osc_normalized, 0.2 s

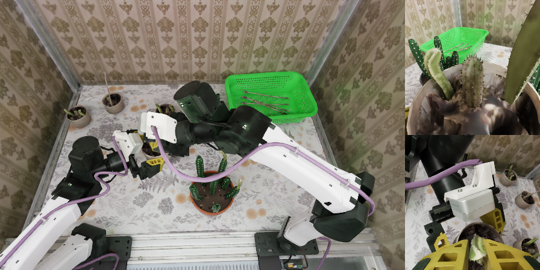R 200 89 361, 20 80 -57, 95 -2 31, 10. L 237 107 253, 47 -86 -17, -88 -48 -1, 83. Camera -91 -12 840, 54 -3 -84, -3 -100 2

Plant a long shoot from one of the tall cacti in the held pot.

[0.006, 0.005, -0.047, -0.026, 0.014, 0.001, 0.86, 0.000, 0.000, 0.000, 0.000, 0.000, 0.000, -0.55]
